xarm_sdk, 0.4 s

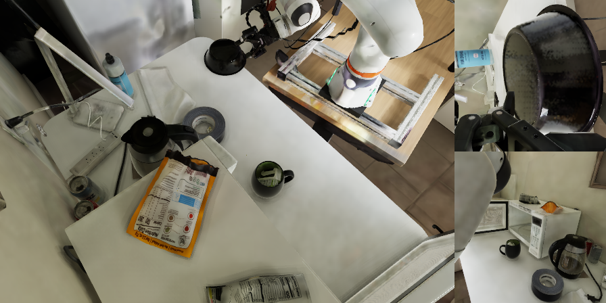R 73 -456 30, 78 -49 -39, -33 21 -92, 88. Camera 812 92 922, -35 -29 -89, -64 77 0
arm.set_servo_cartesian([73.3, -455.9, 30.3, -112.9, 0.3, -122.6])
arm.set_gripper_position(846)

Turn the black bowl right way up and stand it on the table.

arm.set_servo_cartesian([82.6, -471.8, 54.9, -105.2, 0.0, -123.6])
arm.set_gripper_position(847)
